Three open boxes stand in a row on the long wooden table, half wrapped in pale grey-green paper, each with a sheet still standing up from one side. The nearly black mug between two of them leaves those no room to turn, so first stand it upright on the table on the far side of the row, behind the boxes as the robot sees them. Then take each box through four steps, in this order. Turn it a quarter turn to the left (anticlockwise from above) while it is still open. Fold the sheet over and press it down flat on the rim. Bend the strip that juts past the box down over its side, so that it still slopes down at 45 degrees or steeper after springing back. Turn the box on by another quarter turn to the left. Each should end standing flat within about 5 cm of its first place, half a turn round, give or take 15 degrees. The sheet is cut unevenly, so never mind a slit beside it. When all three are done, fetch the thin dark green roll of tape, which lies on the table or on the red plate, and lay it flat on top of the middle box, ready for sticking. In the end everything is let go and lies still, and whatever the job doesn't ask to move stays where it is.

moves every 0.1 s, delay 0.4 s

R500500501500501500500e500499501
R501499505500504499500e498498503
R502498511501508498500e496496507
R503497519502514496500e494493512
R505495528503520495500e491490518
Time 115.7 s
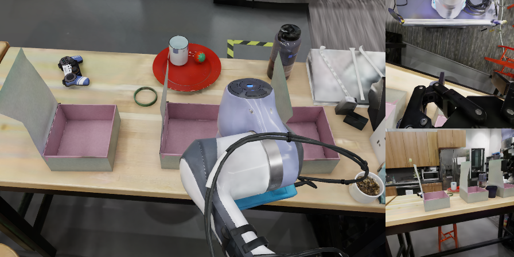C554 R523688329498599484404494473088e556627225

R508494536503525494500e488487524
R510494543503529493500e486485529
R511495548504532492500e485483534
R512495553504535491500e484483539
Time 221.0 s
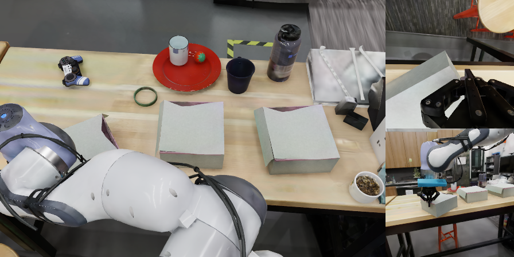C554 R403719360489599508401489500000e509629292

R515500490498500497500
R531500487497500496500
R540500485497500495500
R552498486496500495500
R560496487496500495500
R561495489496500495500
R563496491496499494500
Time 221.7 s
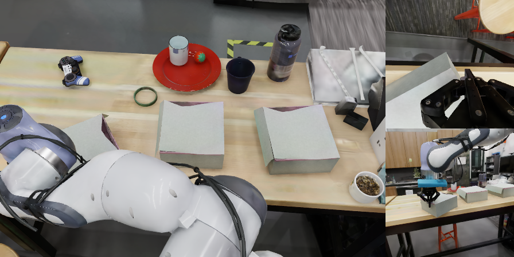C554 R404720359490599507401490500000e510629291

R563496493496499494500
R559497494496499495500
R553497483496499496500
R547497472496500497500
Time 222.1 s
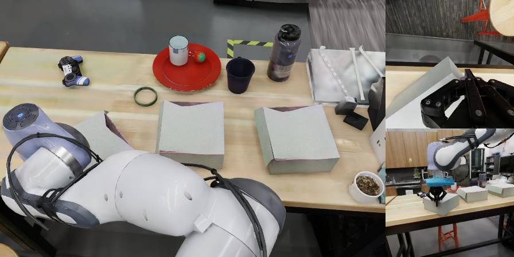C554 R416720358494600505400494501000e515625288

R544497462497500497500
R543497457
R544497477
R545497497
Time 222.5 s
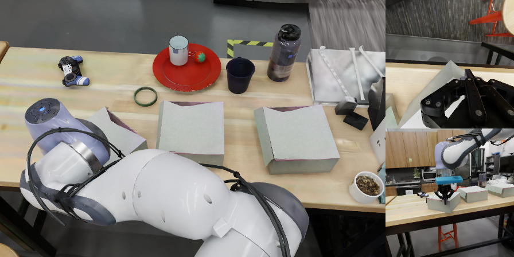C554 R429720358498600502400498501000e521622285

R544497515
R544499526
R543500529
R540500528
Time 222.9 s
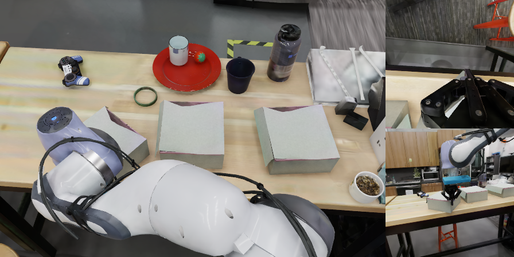C554 R438720352500600500400500501000e527619279

R538499527
R536499528
R535499528
R534499530
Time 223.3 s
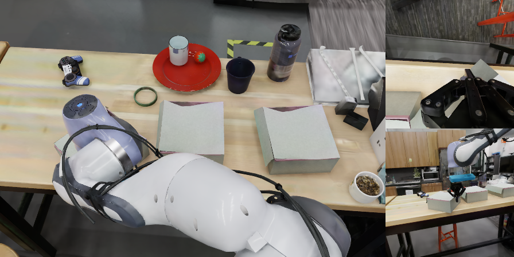C554 R450719361501600500400501502000e530619279

R532499532
R531500533
R516501537
R503501541
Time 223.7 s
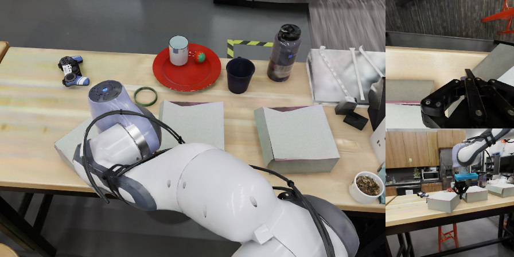C554 R461719371501600500400501502000e532619281

R493501538
R487502540
R485502542
R487502539
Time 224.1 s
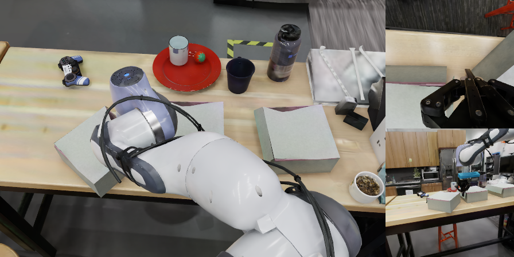C554 R469719381500600501400500502000e532620284

R484501541
R482501542
R482500538
R479500539498499500500
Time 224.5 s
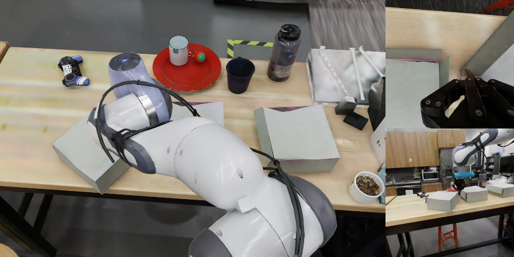C554 R465719393500600502400500501000e526623292

R476501539499499501500
R477500536
R474500535500499502500
R471500536501499502500
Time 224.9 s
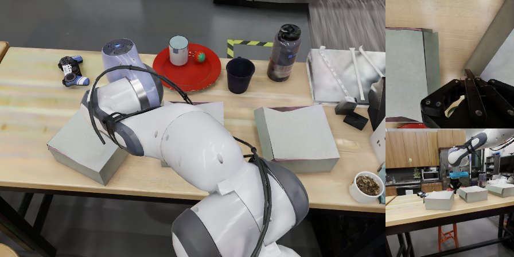C554 R460719405500600502400500501000e520629302

R472500532501499503500
R469500531502499503500
R465500530502500503500
R467500527502500503500
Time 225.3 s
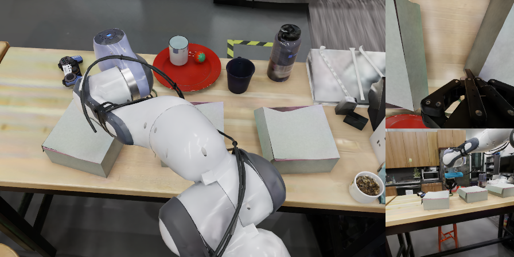C554 R454719414499600504400499501000e515636309

R485497518
R505495510
R513478504499502501500
R515462500499501502500
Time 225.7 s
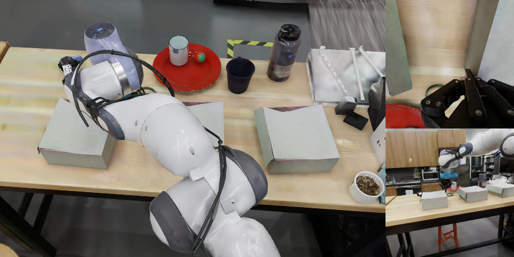C554 R444719425496600509400496499000e510645316

R513450497499501502530
R511444493500500502530
R509459492499500501528
R508476492498500500518
